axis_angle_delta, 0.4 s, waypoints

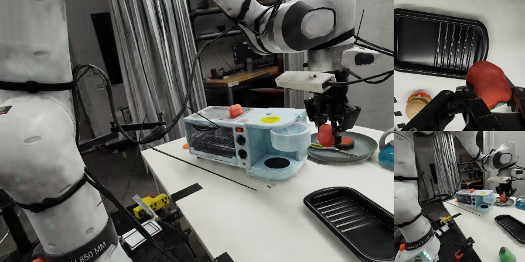R 580 -80 206, 3 1 -100, 15 99 2, 39. Camera 86 -431 467, 37 87 -33, 88 -44 -18

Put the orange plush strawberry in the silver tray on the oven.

position: -2.7 14.4 10.4; rotation: -0.10 0.18 0.98 9.6; gripper: 0.0
